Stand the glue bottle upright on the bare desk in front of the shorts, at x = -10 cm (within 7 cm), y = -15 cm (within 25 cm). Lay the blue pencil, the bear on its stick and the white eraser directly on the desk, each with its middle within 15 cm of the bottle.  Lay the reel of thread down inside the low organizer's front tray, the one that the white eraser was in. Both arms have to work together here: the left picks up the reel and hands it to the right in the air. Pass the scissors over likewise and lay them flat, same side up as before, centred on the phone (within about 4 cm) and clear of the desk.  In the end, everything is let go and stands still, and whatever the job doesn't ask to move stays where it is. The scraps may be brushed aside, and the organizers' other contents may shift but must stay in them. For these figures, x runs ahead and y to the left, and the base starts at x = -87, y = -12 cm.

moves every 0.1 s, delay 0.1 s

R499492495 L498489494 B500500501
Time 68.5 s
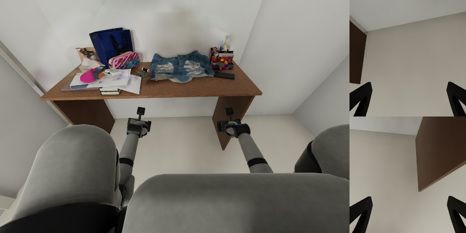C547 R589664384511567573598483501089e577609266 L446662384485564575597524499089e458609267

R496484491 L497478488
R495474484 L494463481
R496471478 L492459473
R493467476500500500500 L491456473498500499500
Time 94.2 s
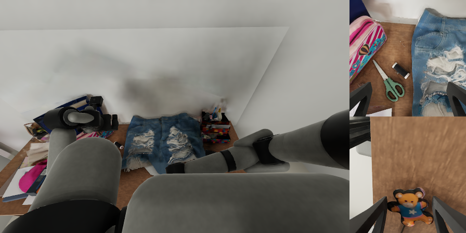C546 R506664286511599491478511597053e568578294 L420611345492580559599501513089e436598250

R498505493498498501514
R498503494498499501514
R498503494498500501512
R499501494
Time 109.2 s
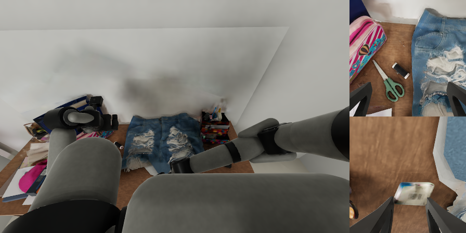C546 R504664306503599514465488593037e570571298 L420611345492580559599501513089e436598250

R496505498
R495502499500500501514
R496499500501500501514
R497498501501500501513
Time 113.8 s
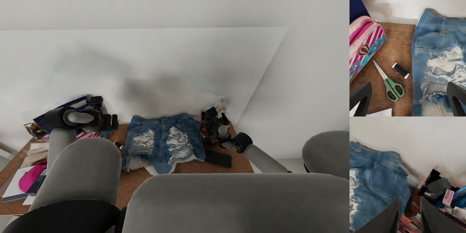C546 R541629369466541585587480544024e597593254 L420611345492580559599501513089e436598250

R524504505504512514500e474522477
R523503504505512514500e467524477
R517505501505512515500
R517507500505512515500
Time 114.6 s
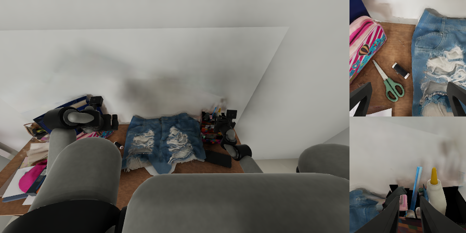C546 R561627376489513599598515509024e577607244 L420611345492580559599501513089e436598250

R502505509500502503500
R503504510500502502500
R502497511502501502500
R502498509e486503506
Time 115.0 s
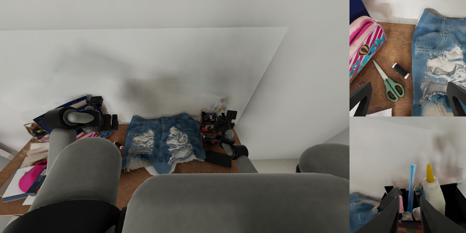C546 R562630378492513599598519505024e573608246 L420611345492580559599501513089e436598250

R502500507501501501500e485503505
R502502506
R501506506499501501500
R501501506
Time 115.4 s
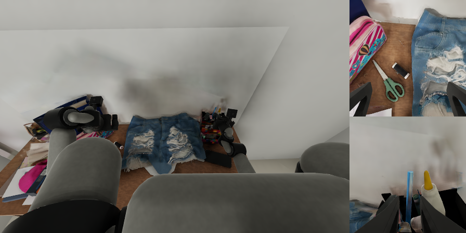C546 R563629381494511599598522504024e568609248 L420611345492580559599501513089e436598250

R501498504
R500499501
hold
hold
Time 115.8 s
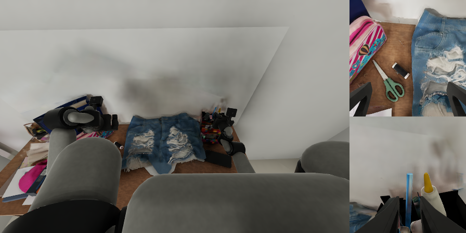C546 R563629383494511599597522503024e568609250 L420611345492580559599501513089e436598250

hold
R500500507500500501500
R500499514
R501496511
R501493511
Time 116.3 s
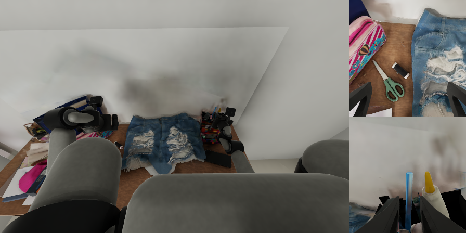C546 R563630385494511599597523503024e567609252 L420611345492580559599501513089e436598250

R500498511
R500499511
R500496510501500501500
R500497509e493499508
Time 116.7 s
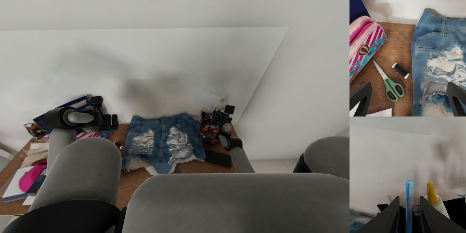C546 R562630389494511599597523503024e566608256 L420611345492580559599501513089e436598250

R501498508
R500498508
R500499507
R501500504500500500476
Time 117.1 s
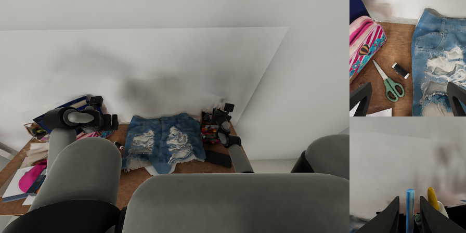C546 R562629393494510599597524503024e564608259 L420611345492580559599501513089e436598250

R501500501500500500476
R501499500500500500491
R500499500500500500495
R499499500500500500495
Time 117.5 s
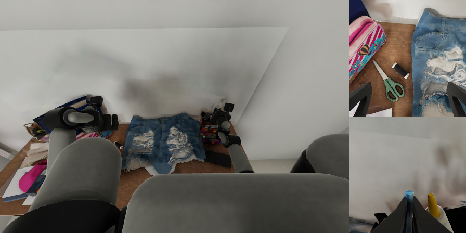C546 R563630393494510599597524503006e564608260 L420611345492580559599501513089e436598250

R499499500500500500495
R500499501
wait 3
R503487503
R507475506
R513455510
R517443514
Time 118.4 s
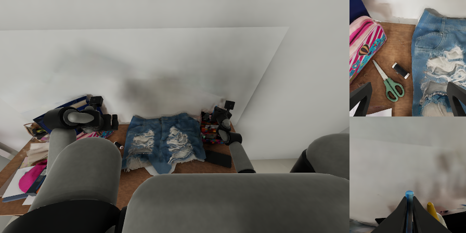C546 R563625394494512599597525503006e565608261 L420611345492580559599501513089e436598250

R518438515
R517442513
R509450508497497501495
R502454504494494503495e503492517
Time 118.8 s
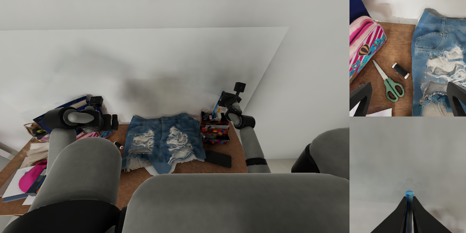C546 R569604400494510599597525503006e569605266 L420611345492580559599501513089e436598250

R488470496492491505495e499495513
R477485490490488508495
R468502484488486505495
R472509481489487500495
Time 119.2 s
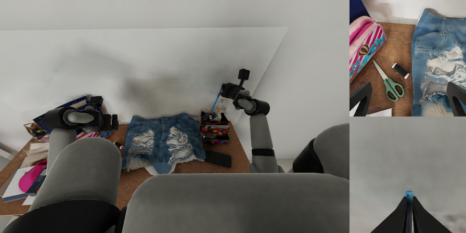C546 R564592398479523595593534513006e570603271 L420611345492580559599501513089e436598250

R479505486493490499495
R480510485493491496495
R477515481492489493495
R479513482493490494495
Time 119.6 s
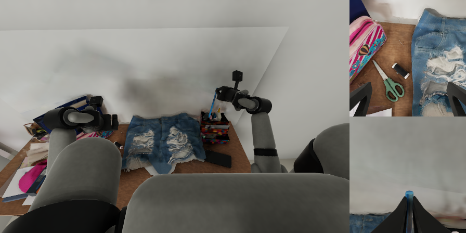C546 R554596392467534588592534522006e573602270 L420611345492580559599501513089e436598250

R482516482493490493495
R478518479493489491495
R480515482494490492495
R484515483494491491495
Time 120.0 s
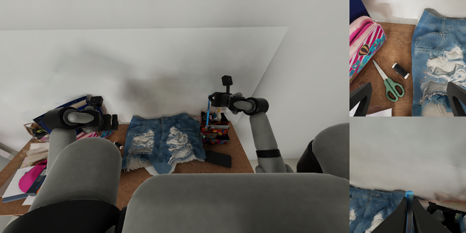C546 R545602385458545579590528533006e577601269 L420611345492580559599501513089e436598250

R482518481494490489495
R483515483495491492495
R485515483494491492495
R483518480494490489495
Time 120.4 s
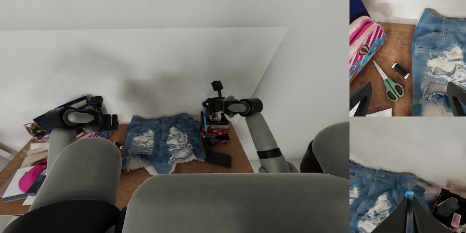C546 R537609378454556569588521542006e581599269 L420611345492580559599501513089e436598250

R483515483495491491495
R487515483494491491495
R485517481494490489495
R485516483494491491495
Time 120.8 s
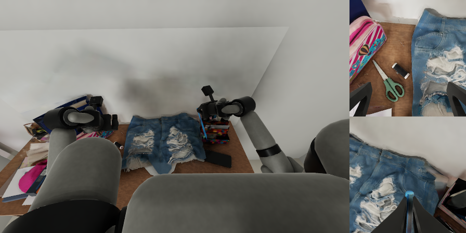C546 R529614372453566558584513553006e584596272 L420611345492580559599501513089e436598250

R489518482494492491495
R489520479494490489495
R489517480495491492495
R495517480496492491495
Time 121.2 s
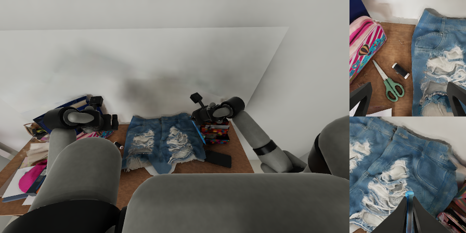C546 R520621363453575546577509564006e586592275 L420611345492580559599501513089e436598250

R496519476495490489495e513483508
R494518475494491491495e512484508
R502515478497492491495
R502517474497490490495
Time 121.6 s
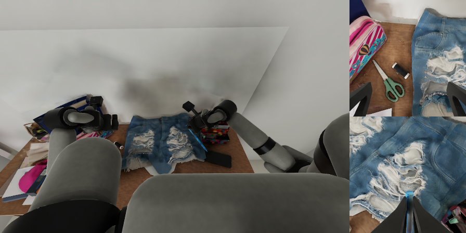C546 R516628354456583536568504573006e589588278 L420611345492580559599501513089e436598250

R500517473496490492495
R504514473497490492495
R509514471498490491495
R507515467497490492495
